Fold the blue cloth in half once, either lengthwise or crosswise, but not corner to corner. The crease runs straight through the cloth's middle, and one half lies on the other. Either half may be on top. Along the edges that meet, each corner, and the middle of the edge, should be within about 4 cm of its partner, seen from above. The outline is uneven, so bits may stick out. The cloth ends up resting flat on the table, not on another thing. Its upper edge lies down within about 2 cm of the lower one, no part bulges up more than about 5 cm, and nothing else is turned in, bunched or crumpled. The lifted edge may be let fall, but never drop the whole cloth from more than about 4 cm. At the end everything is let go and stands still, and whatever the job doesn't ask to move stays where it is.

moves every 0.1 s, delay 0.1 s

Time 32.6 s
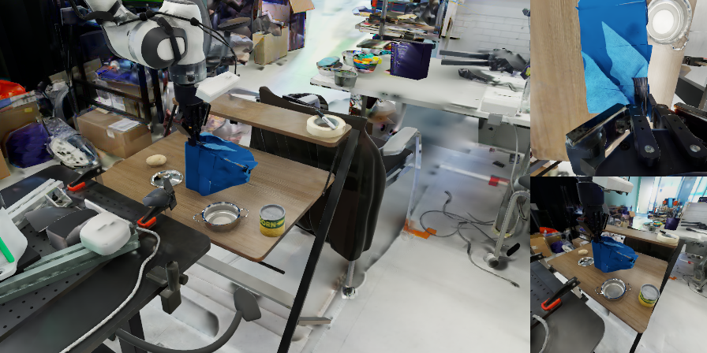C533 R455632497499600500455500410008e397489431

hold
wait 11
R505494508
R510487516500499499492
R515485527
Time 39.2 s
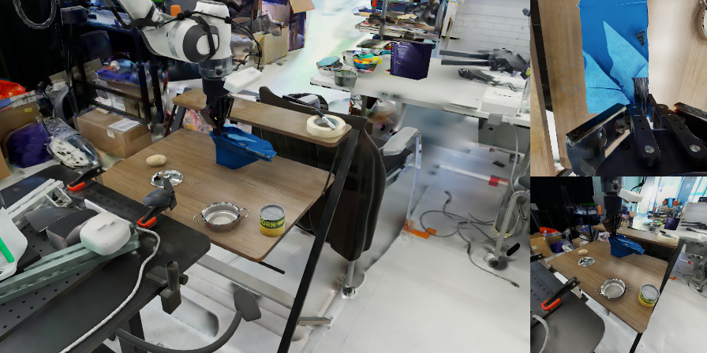C533 R468638522499600498455497411008e409505447

R492499484503498499492
R493499486503498499492
R494497488503498499492
R495496491503498499492
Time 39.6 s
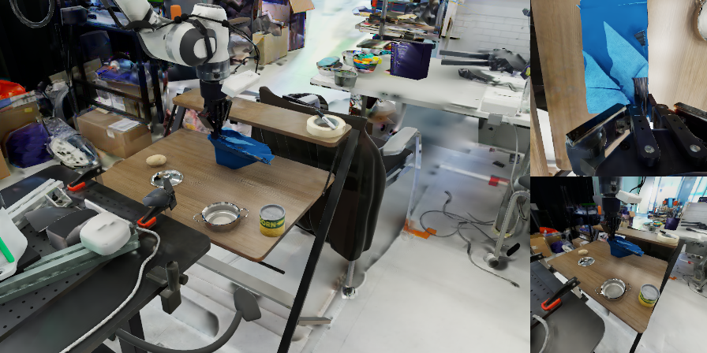C533 R467639519499600498454497411008e409504446

R495495493503498499492
R496495494503498499492
R496496494503498499492
R495497493502498499492
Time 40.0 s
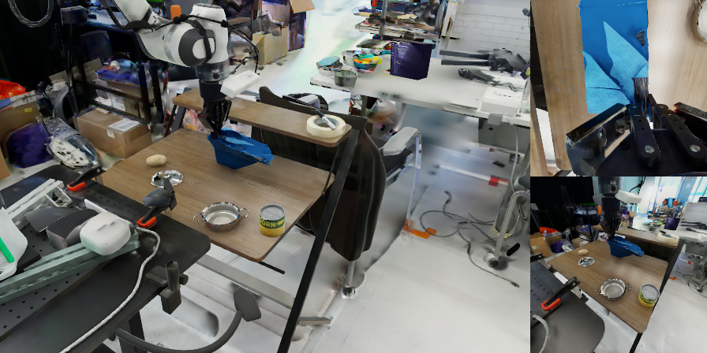C533 R467639519500600498454498411008e408503445

R495498494
R495499497
R496500500
R498501501
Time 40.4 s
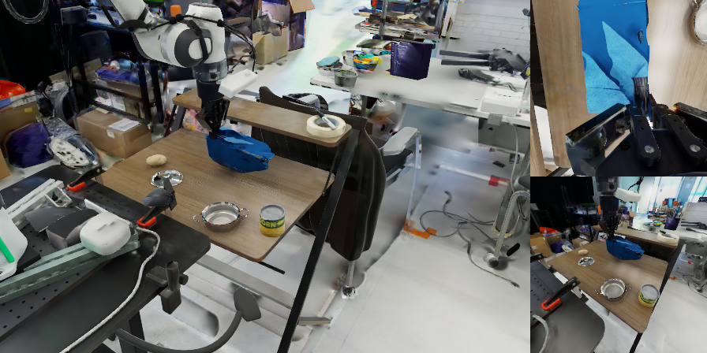C533 R466638517500600500456500410008e407501443

R500502502
R501502502
R502502502
R502501502
R502501502
R502501502
R502501502
R502501502
R502501502
R502501502
R502502502
R501502501
